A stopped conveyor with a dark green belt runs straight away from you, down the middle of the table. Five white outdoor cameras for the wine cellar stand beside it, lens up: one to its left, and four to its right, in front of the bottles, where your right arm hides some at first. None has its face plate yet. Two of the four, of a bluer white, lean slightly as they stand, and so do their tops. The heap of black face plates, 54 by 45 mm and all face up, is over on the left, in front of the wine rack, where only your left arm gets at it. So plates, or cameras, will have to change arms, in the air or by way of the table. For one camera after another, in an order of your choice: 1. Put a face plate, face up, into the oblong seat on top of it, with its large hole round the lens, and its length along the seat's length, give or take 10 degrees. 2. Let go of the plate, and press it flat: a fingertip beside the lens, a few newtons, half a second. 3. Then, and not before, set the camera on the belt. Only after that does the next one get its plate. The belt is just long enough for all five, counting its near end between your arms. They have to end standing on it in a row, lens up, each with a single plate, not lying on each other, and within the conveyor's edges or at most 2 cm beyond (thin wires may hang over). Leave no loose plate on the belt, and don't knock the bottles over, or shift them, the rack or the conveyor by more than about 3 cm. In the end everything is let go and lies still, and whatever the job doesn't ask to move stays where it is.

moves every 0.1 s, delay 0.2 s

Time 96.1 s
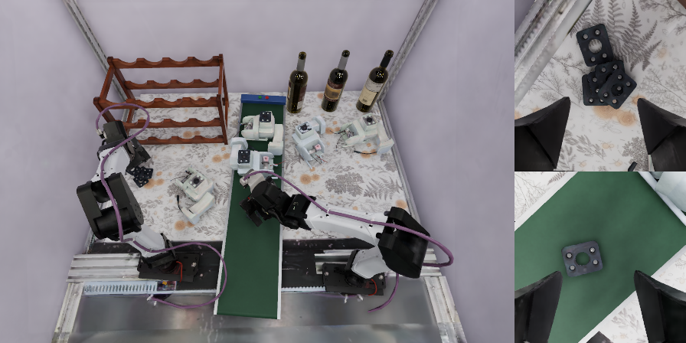C562 R500725337453573550568494573078 L383728379462583541575501567074

R481495499504490511500
R480490505506494511500
R483489506505496509500
R486490505504497508500
R489491503503498506500
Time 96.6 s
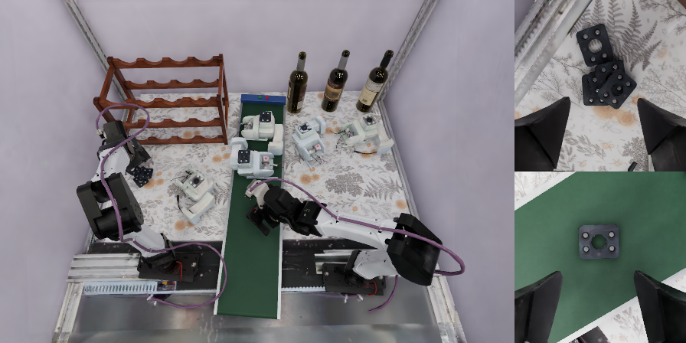C562 R500728332442571540555499583078 L383728379462583541575501567074

R491492502502498506500
R492493501502498505500
R492493501502498505500
R493494501502499504500
R495495501501499503500
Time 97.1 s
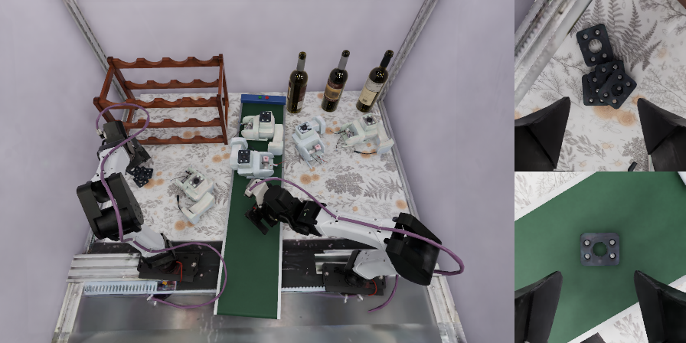C562 R498727333439568540555499584078 L383728379462583541575501567074

R497497500
R499498499
hold
hold
hold
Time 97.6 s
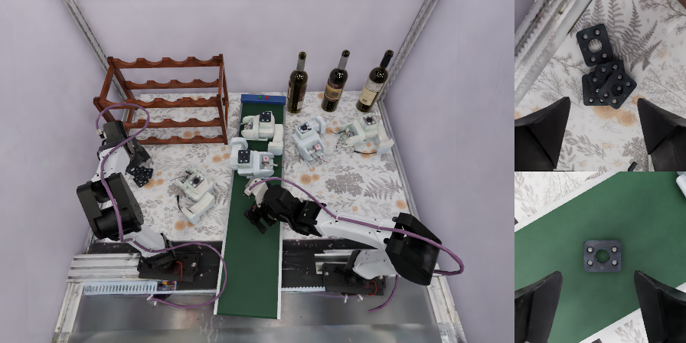C562 R497726333437566541554500584078 L383728379462583541575501567074

R496502504501500501495 L501499504499507501494
R491505508503500503495 L502497509498514502494
R487516513503500503500 L509504512495528503487
R486528516 L515510516492539504491
R489530514501501500500 L518518518489545505493
R492526511500501500500 L518525519487548506500
